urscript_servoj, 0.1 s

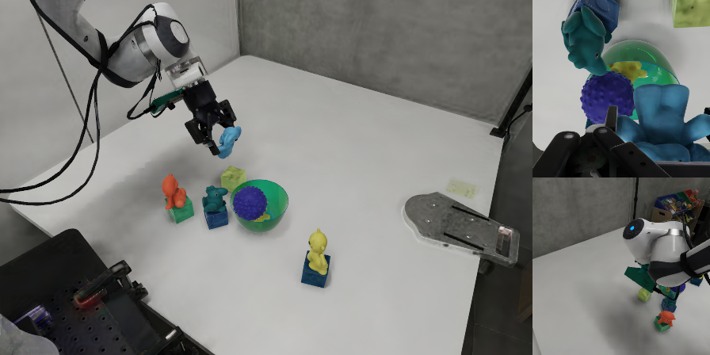R joints 47 40 -22 -104 -20 127 120, 571 173 193, 5 -54 -84, 98 20 -7, 72. Camera 146 -377 718, 53 51 -68, 69 -72 1
servoj([0.8186, 0.6898, -0.3812, -1.8233, -0.3569, 2.2087, 2.0976])
rq_move(47)

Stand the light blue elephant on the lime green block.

servoj([0.8656, 0.9544, -0.4045, -1.5330, -0.3898, 2.0731, 2.1967])
rq_move(163)
